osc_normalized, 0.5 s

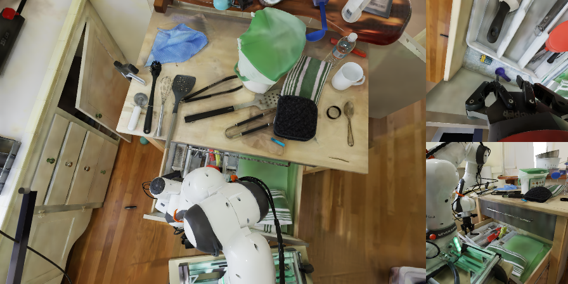R 339 250 -299, -17 -15 -97, 21 -97 11, 53. Camera 342 88 914, 23 -2 -97, -9 -100 0

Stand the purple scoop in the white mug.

[-0.074, 0.003, -0.063, -0.044, 0.113, 0.135, -0.21]
